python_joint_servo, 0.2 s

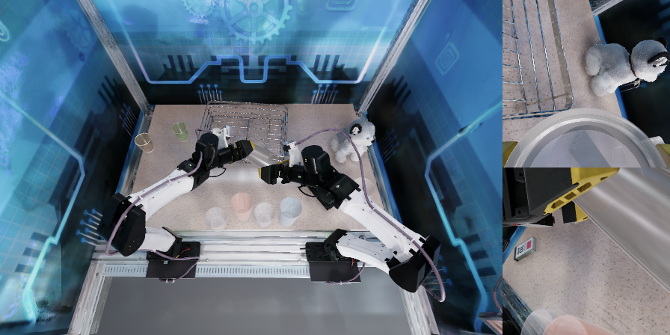R joints 39 57 52 -23 -18 29, 223 -56 270, 45 77 -45, 53 -64 -56, 92. L joints -33 79 49 9 20 -52, 328 23 234, 56 -76 -33, -26 -53 80, 65. Camera -170 1 957, 50 1 -87, 1 -100 0
right.servo_j([0.684, 0.993, 0.900, -0.399, -0.313, 0.511])
right.gripper.move(0.092)
left.servo_j([-0.576, 1.374, 0.864, 0.166, 0.344, -0.908])
left.gripper.move(0.065)

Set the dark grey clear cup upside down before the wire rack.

right.servo_j([0.832, 0.840, 0.904, -0.720, -0.101, 0.177])
right.gripper.move(0.093)
left.servo_j([-0.671, 1.425, 0.995, -0.117, 0.248, -0.518])
left.gripper.move(0.054)
